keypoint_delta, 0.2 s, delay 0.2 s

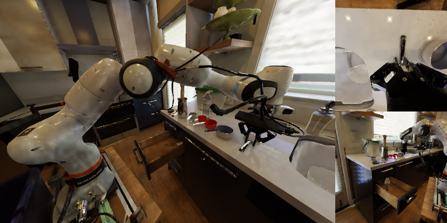R 393 361 368, 0 100 0, -53 0 85, 28. Camera 379, -3 41 91, 100 7 0

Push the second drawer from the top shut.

R487451497482500526511499478
